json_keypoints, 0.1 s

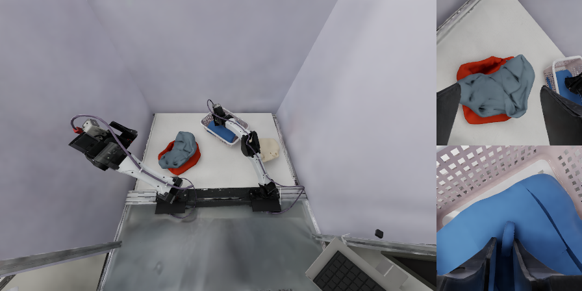R 565 1 85, 71 21 -67, 30 -95 3, 17. L 187 430 420, 86 27 -44, 48 -71 52, 87. Camera -177 32 955, 51 -4 -86, -3 -100 3
{"right": {"points": [480.0, -23.3, 165.6, 559.9, 18.9, 84.5, 570.9, -16.0, 85.5]}, "left": {"points": [84.1, 398.0, 472.9, 213.0, 392.2, 448.1, 161.3, 467.8, 392.8]}}

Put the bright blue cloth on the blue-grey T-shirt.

{"right": {"points": [483.9, -23.1, 192.8, 571.5, 14.4, 119.2, 577.5, -4.6, 119.3]}, "left": {"points": [84.2, 397.9, 473.0, 213.2, 392.0, 448.3, 161.3, 468.0, 392.7]}}
